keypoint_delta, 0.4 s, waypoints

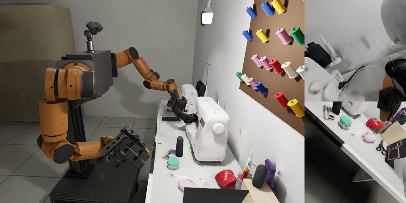R -43 520 681, 79 61 -5, 8 -1 100, 150, tips -94 -46 167, -184 -207 116, -160 -231 112, -38 -91 42, -19 -109 35. L 274 557 1291, 87 47 13, 25 -22 -94, 111, tips -94 60 160, -149 177 145, -124 198 142, -37 91 43, -19 109 34. Camera 715, 0 34 94, 100 0 0

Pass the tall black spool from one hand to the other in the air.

Rt500500500i500500500r500500500l500500499 L432471488499500505502498497t500500500i500500500m500500500r500500500l500500499
